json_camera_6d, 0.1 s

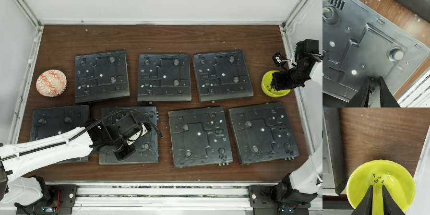R 453 -90 910, -5 14 99, 99 -14 7, 17. L -118 134 820, 18 24 95, 52 80 -30, 18. Camera 861, 0 -36 -93
{"right": {"position": [0.453, -0.090, 0.910], "rotation": [-0.147, -0.980, 0.133, 0.988, -0.139, 0.068], "gripper": 0.017}, "left": {"position": [-0.118, 0.134, 0.820], "rotation": [0.832, -0.554, -0.016, 0.524, 0.795, -0.305], "gripper": 0.018}}

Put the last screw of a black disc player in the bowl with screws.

{"right": {"position": [0.449, -0.098, 0.874], "rotation": [-0.154, -0.980, 0.125, 0.987, -0.146, 0.067], "gripper": 0.018}, "left": {"position": [-0.118, 0.118, 0.783], "rotation": [0.826, -0.562, -0.032, 0.527, 0.793, -0.305], "gripper": 0.018}}
